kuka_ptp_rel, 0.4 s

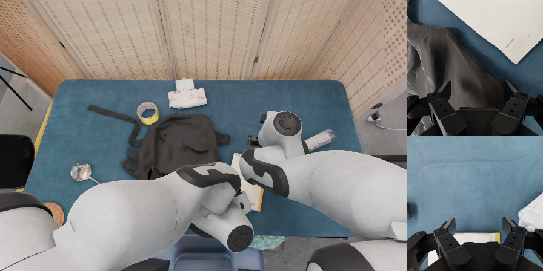R joints 11 19 -5 -135 -8 165 -22, 553 -188 71, 19 -4 -98, -15 -99 1, 70. L joints -8 16 -32 -147 82 144 -97, 358 0 41, 44 24 -86, -76 -40 -50, 75. Camera 216 2 888, 41 5 -91, 10 -99 -1

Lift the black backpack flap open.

L: PTP_REL {A1 0.18, A2 -0.41, A3 -0.32, A4 -0.16, A5 -0.49, A6 0.07, A7 0.41}
L: GRIP(74.9)
